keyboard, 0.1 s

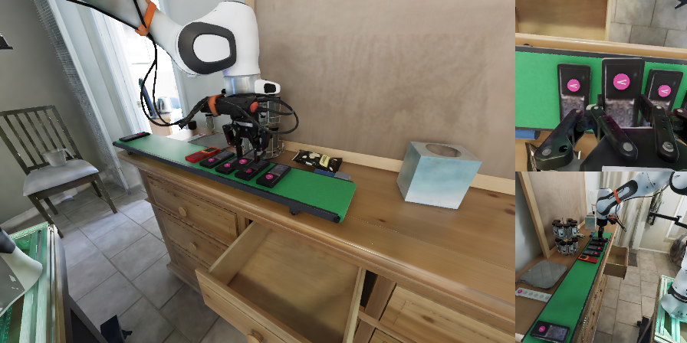R -35 237 531, 2 100 0, -88 1 48, 53. Camera 335, -2 47 88, 100 4 0

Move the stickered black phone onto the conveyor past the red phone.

> d12 s8 x40
